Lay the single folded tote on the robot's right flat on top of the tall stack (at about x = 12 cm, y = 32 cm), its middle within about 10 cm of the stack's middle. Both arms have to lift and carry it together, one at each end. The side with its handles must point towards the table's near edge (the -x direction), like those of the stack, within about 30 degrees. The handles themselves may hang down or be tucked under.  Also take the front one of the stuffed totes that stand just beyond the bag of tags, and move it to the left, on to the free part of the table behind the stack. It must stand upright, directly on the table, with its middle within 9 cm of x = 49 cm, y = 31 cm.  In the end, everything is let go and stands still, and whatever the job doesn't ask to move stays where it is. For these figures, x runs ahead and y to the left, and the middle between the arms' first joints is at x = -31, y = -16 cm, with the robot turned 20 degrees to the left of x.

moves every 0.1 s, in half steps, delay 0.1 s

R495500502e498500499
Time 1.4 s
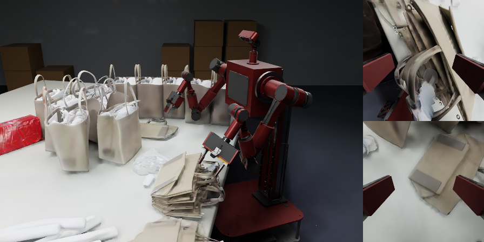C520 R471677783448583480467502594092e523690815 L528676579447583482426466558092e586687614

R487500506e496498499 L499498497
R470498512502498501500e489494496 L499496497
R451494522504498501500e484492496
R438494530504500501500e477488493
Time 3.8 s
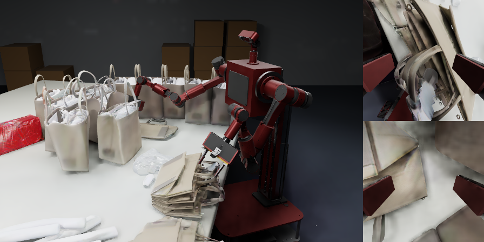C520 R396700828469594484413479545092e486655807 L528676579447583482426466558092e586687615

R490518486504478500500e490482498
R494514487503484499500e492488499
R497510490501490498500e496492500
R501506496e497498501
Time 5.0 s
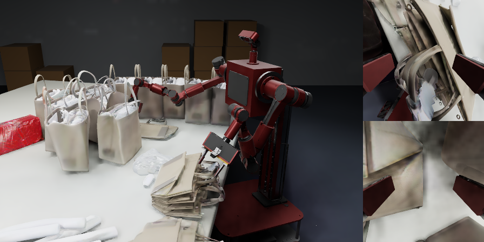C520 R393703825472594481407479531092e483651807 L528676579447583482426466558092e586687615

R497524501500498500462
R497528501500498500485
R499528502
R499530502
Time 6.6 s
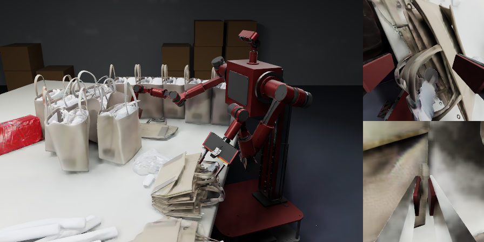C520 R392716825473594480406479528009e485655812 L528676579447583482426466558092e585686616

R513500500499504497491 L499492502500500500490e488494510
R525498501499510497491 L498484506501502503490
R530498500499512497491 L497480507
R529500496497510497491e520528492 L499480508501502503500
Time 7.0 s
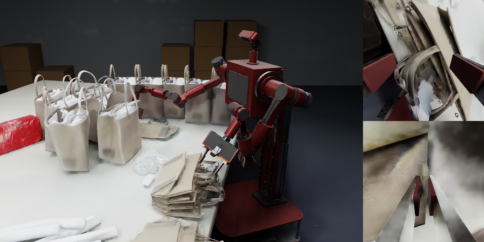C520 R395716826473595482407480532009e487657810 L528674579447583482427465558083e583685617

R529500498497510497491e519526494 L497480507
R530500500499510497491 L497480507503502503500
R526498499499510497491 L498482506
R527498497499510497491 L498482506501502503489
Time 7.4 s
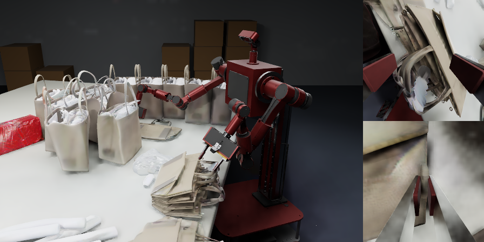C520 R401716826474595482410482539009e491662808 L527670581445582484428463559083e579682617

R527498497499512497491 L499480508501502503489e475484516
R529500498497512497491 L498480510e474482518
R529500498497512497491 L496480511503500503500
R529498498497512497491 L496480509
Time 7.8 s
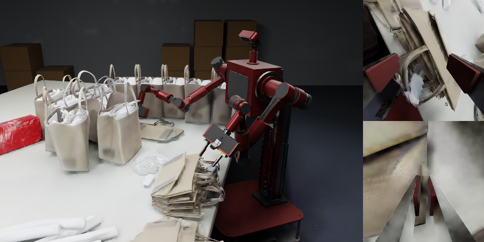C520 R407715826474595483413484546009e494666805 L527666583443581486429461559073e574679619

R529498496497512497491 L497480507501502503500
R525500496499510497491 L497484507
R525500496499510497491 L496486511503502503490
R527500495497512497491 L494484515503502503490e480484525
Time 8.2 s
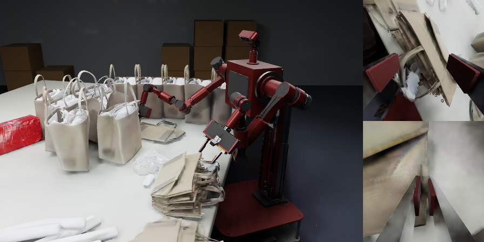C520 R412715826474595483416487553009e496669802 L526662585442580487431459560070e571676619

R527500495497514497491 L494482517501502503500e478482526
R527500495499514497491 L493482519501502503500
R530500494497514497491 L494484517503502503500
R526500495497510497491 L495486513
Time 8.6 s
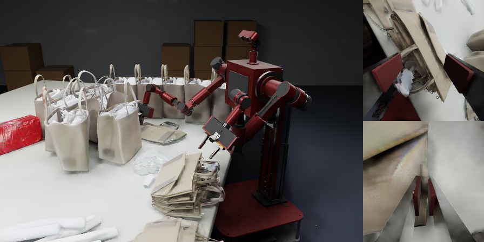C520 R418714825475596484422490561009e499671799 L525659588440579489433457560064e567673623

R524500494500510496491 L494486517501502503491
R526500495500514496491 L492486522500502504491e484486530
R524500494497514497491 L492488522e485484535
R522502493497512497491 L492490521503502503500
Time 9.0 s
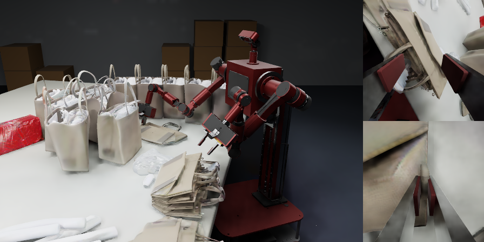C520 R423714824476596485427493568009e502673796 L524656592438578491434455560057e565671626

R521502495499510497491 L494490517
R519500494499510497491 L494490515
R515500495498508499491 L495492513
R512500496498508499491 L496494511501502503490e489486528
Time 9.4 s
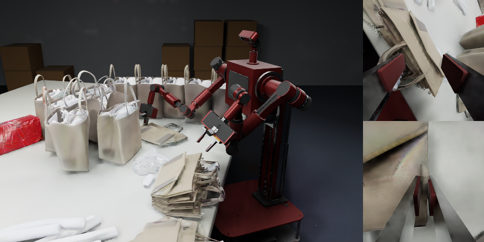C520 R427715823477596486432495573009e504674794 L522654595437577492435453560056e563669630

R514500497499508497491 L496494511501502503490e489484530
R512500496499506497491 L496492511
R510500495498506499491 L496494509
R510500495498506499491 L496496509502502501500
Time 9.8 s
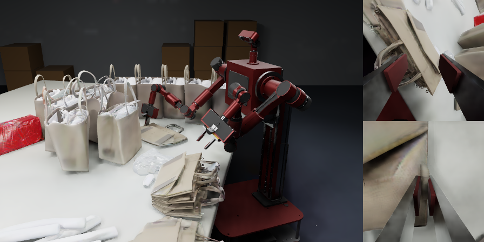C520 R429715823477596486436496577009e505675792 L522652597436577493436452561048e561667634

R510500497 L498496510
R510500497499504497491 L497496507e492486527
R510500497499506497491 L497496507e493486529
R507500498 L497496507
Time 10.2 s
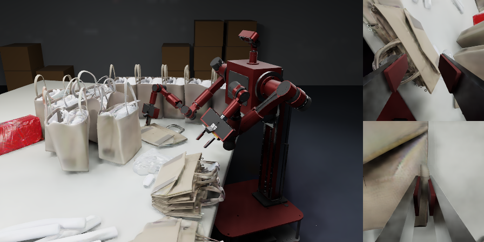C520 R431715822478596485438498579009e506675791 L521652599436577494437452561047e560665636

R505500498 L498496506501500503500
R505500498500504500491 L499498504
R505500498 L499498504
R505500498 L499498504e493486525
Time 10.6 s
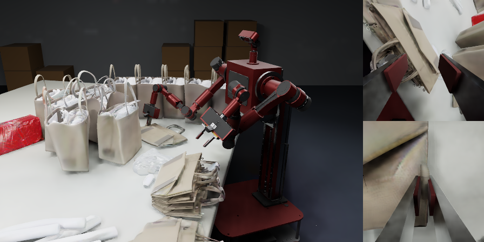C520 R433715822478596486440498580009e506676791 L521651600435576495437451560047e559664639

R505500498498504499491 L498498506e491484529
R505500498 L498496506
R505500498 L499498504
R504500500500504500491 L499498504
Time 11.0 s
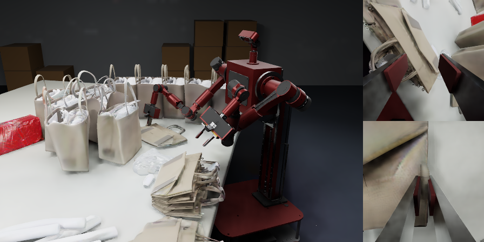C520 R433715822478596485441499581009e507676790 L520650601435576495437451560047e559662642

R504500500 L500498506500502500500e494486521
R505500498501504498491 L500498506e495484526
R505498498 L498496506
R505498498 L499498504
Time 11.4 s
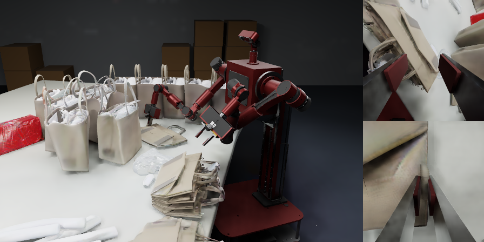C520 R435715822478597486443499582009e508676789 L520650602435576495438451561047e558660645

hold
hold
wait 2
L493498502e501500503
L475494510499504502500e503502503
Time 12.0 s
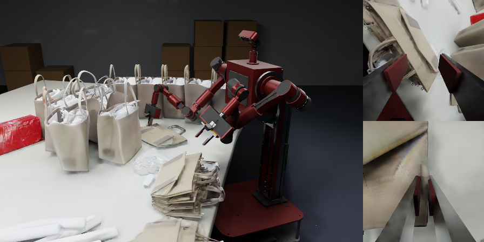C520 R435715822478597486444499583009e508676789 L520650602435576495438451561047e558660646

L450490524497508503500e504506506
L425486540495510502500e505508508
L406486563494512500500e507508509
L392490590495516502500e508510512
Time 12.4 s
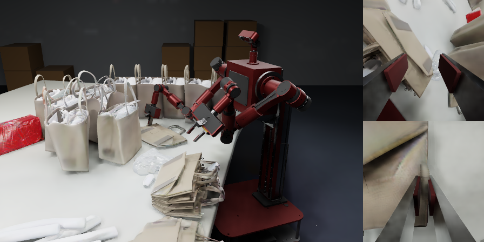C520 R435715822478597486444499583009e508676789 L507647609433575496442451565047e559661647

L384498621497522503500e511512515
L385512653502524501500e511510517
L395530685505524498500e512512519
L413550711508526495500e516512521
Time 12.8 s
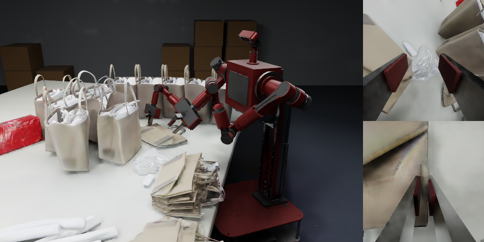C520 R435715822478597486444499583009e508676789 L482647637433574506453451573047e561663650

L438568729514526492500e515512523
L467586737517524489500e517512523
L496604733517522483500e517512523
L522614722517518478500e515508523
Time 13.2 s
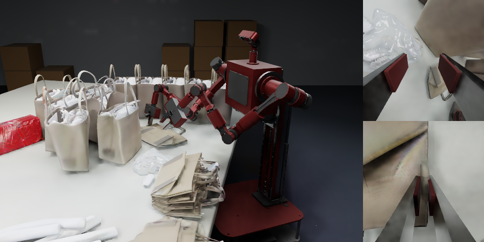C520 R435715822478597486444499583009e508676789 L471663686441576526462445575047e564666655

L544618702517512477500e515508523
L560618676516510474500e516508521
L567612647514506475500e514506520
L567596619510502478500e513506518
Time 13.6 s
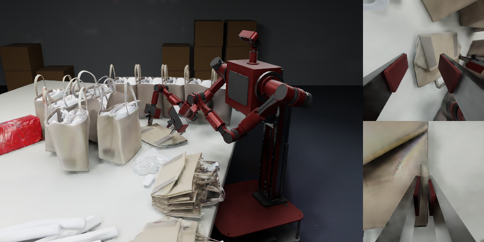C520 R435715822478597486444499583009e508676789 L480687726457581540458443571047e567667659

L559580588507502481500e510502514
L543558561506500485500e507502511
L526534533504500491500e504500506
L510510512e501500503
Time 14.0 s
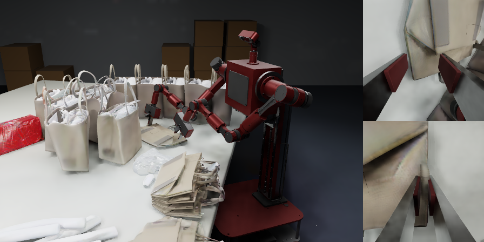C520 R435715822478597486444499583009e508676789 L491702743468584544452445568047e569668661

hold
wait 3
L501512503
L504524508500498500500
L504528508e532512533
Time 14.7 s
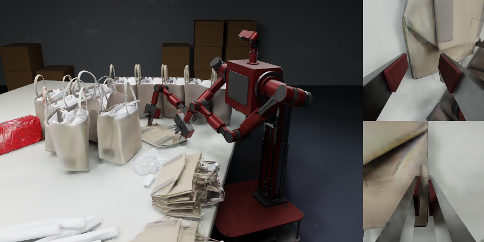C520 R435715822478597486444499583009e508676789 L492705745469584545451445568047e570669662

L504528506e540512541
L507526511500498500500
L505528508
L504526508500498500500
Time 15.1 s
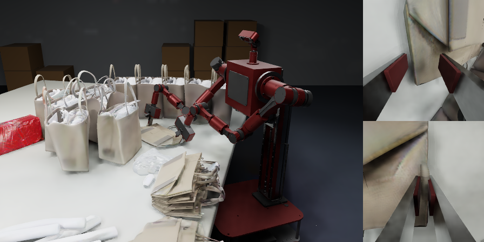C520 R435715822478597486444499583009e508676789 L493711746468584544451446568047e576671668

L504526506e529504532
L503518503500498500479e532502535
L503510503501498498479
L499508502500500500480
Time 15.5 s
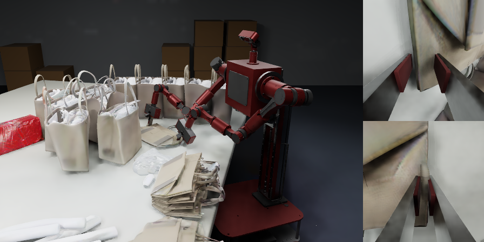C520 R435715822478597486444499583009e508676789 L494715748468584544449446567031e580672672

L500508500500500500485
L500508500500500500481e513500516
L499508502500500500484e516498519
L501504503500500500490
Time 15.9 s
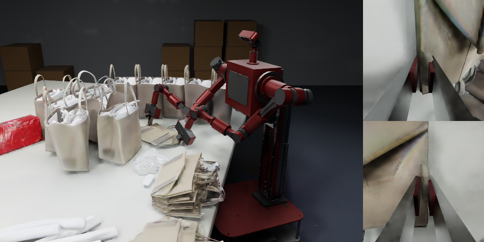C520 R435715822478597486444499583009e508676789 L493717747468584543449446567011e581672673

L499500502502500501490
Re500500500 L499498502502502501490e493502489
R503492497 L501486498
R505482493 L501476496
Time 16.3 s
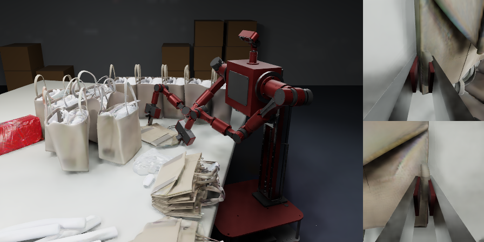C520 R435714822478597486444499583009e508676789 L494717747468584544449446567011e581672673

R505478493 L503472497
R501488496e497496497 L503484499e500498500
R504488495 L503484499e500498504
R505480493 L502476494
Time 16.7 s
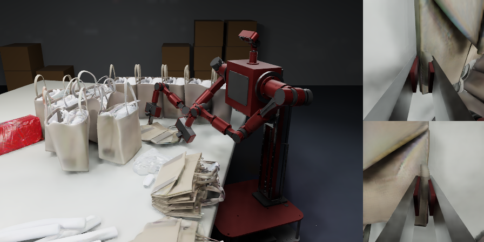C520 R436711820479597486444500583009e507675788 L494712747468584544449445567011e581672673

R505478493 L503472497
R501488496e496498499 L503484499e492498493
R501488496 L501484498
R504480495 L502476494
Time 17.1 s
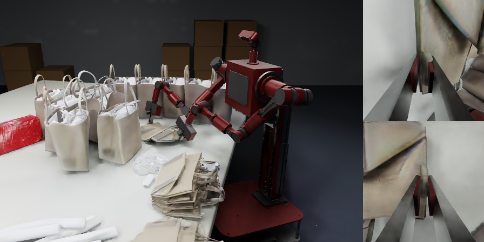C520 R437708819479597486443500582009e507675787 L495708746468584544449445566011e581671673

R504484495 L503480497
R501494498 L500494500
L500500500
hold
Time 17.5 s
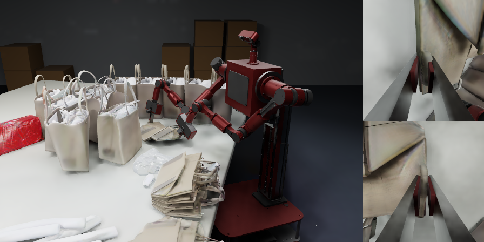C520 R438706818479597486443500582009e506674787 L495706745468584544449445567011e580671673

hold
R507494494496504500492 L504494491
R516488487494504500492 L509488482497502501491
R519486484 L510486480497504503491
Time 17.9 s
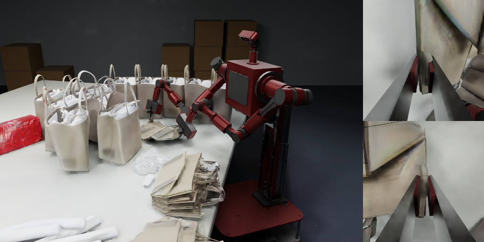C520 R439705818479597485444501583009e506674786 L495704744468584544450445567010e581672673

R519486484496502500491 L510486478e519508507
R517486483495502502491 L510486478499502502491e521508512
R517486483496502500491 L511486481499502502491
R519486484494502500491 L510486480499504504491
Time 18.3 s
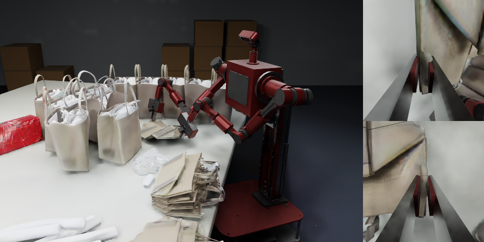C520 R443702814478596482446503584009e507674784 L497701740467584543452445569010e583673673

R519486484494502500492 L510488478
R512490490 L507490486e513502511
R511490489497500501492 L507490486497502501491e515500516
R516488485496502500492 L509486482
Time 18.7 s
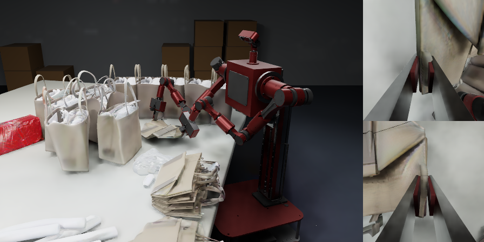C520 R446699811478595479447506584009e508674782 L499699736466584543455445570010e585675673

R519486484496502500491 L510486480499504502491
R519486484496502500492 L510486480499504504491
R517486483496502500491 L510486478
R517486483496502500491 L510486478499502502491e512502509
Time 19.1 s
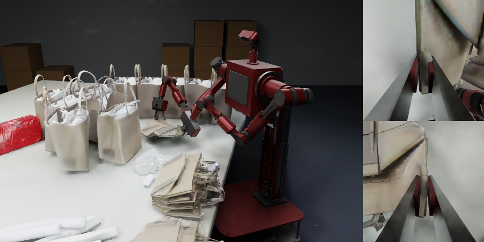C520 R450696808477594476448509585009e509674780 L501696732466584543457445572010e586676673

R519486484495502502491 L510486478497504501491e513502511
R519486484493502502492 L510486480497502501491
R512490490 L507490488
R512490490498500499491 L507490486499502502491
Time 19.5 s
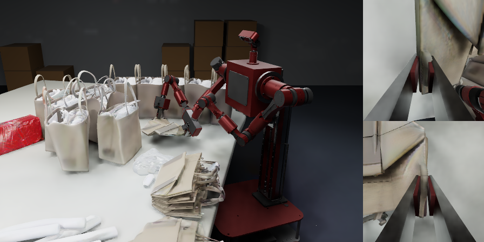C520 R454693804476593473450512586009e510674778 L503693728466584543459446573010e588676673

R516488485496502500492 L510488480499504504491
R517486483 L510486478e511502506
R517486483496502500491 L510486480499502502491e511500511
R519486484494502500492 L510486480499502502491
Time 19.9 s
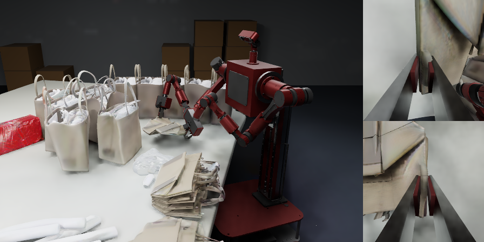C520 R457691801475592470451514586009e511674776 L505691723465583543462446575010e589677673

R519486484 L510486478499504504491
R517486483496502500491 L510486480
R517484483495502502491 L510486480497502501491
R512490490 L507490486
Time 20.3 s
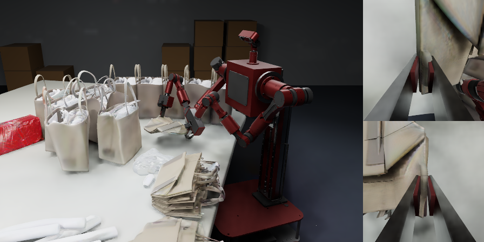C520 R461688798475591467452518586009e511673774 L507688719465583542464446576010e590678673

R513490488496500500492 L506490485499502502491e507498511
R516488485 L508488479499504502491e508498512
R517486483496502500491e500488478 L510486478499502502491
R517486483494502500491e498486476 L510484480499502504491
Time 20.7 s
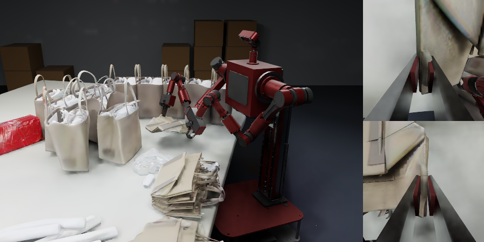C520 R464685795474590465453520586009e512673772 L509685715464583542466446577010e590678673

R517484483494502500491 L510486480497502503491
R517486483496502500491 L508486478497504501491
R517486483495502502491 L508486478
R519486484 L508486478499502504491
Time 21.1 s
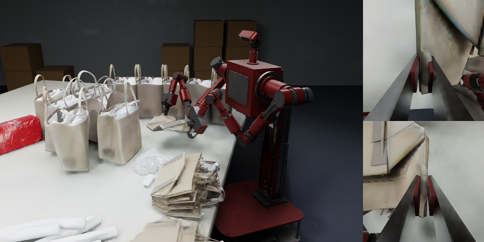C520 R468682792473588462455523586009e512670769 L511682711464583542469447579010e590678672

R513490488497500501491e500488483 L506490485
R511490487496502500491e498486482 L504490484499502502491e501494509
R506492489e503500499 L502492490e502494511
R507492488 L502492488500502500491
